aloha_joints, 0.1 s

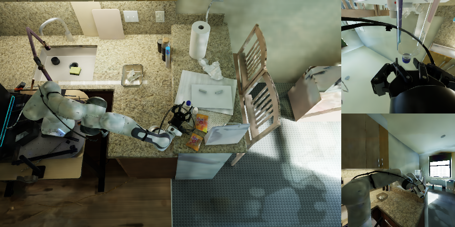R joints -27 75 23 -61 104 100 -143, 853 19 287, 59 71 37, -77 64 0, 58. Camera 691 -721 1641, 3 45 -89, 100 -5 1
[-0.474, 1.317, 0.407, -1.073, 1.814, 1.754, -2.493, 0.66]

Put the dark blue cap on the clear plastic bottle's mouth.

[-0.537, 1.236, 0.406, -1.201, 1.800, 1.713, -2.512, 0.66]
